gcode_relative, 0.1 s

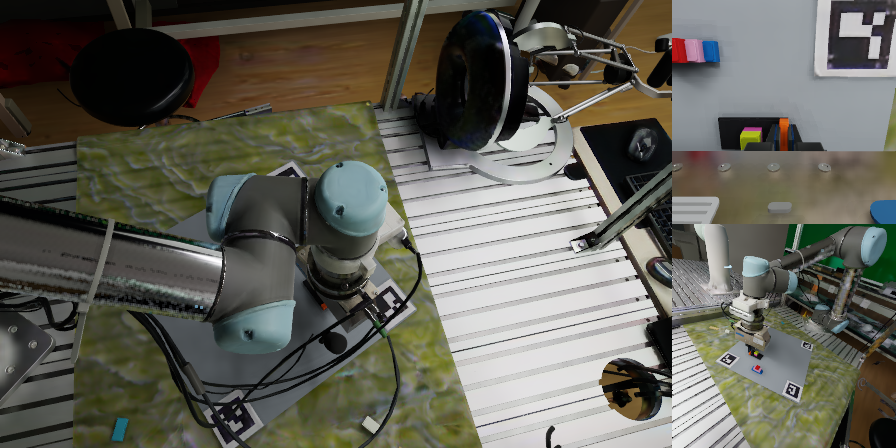R 597 -22 20, 0 0 -100, 40 -91 0, 7. Camera 494 -272 812, 16 44 -88, 97 -22 7

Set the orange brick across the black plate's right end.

G91 G1 X0.0 Y0.2 Z1.0 A0.0 B0.0 C0.0 S17.0
